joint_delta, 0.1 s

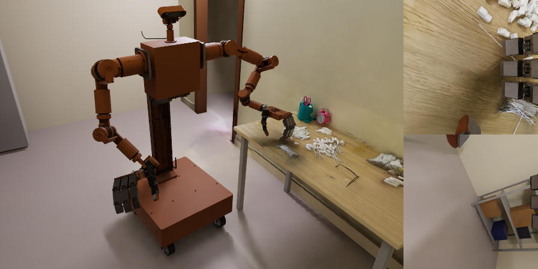R joints 109 -80 -140 -44 -98 93 150, 505 -447 17, 58 15 -80, -16 98 6, 114, tips -129 -30 147, -226 -162 111, -205 -196 107, -176 -221 95. L joints -107 -26 -9 114 60 -80 47, 426 480 44, -10 -33 -94, 49 81 -33, 69, tips -134 55 132, -162 132 128, -138 161 127, -111 184 116. Torso joints 584. Base. Camera 1587 -910 987, -71 52 -47, 59 81 0

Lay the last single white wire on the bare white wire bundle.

Rt500500500i501500500m500500500r500500500 L476487541484503483489499t500500500i501500500m499500497r500500498 B500500500
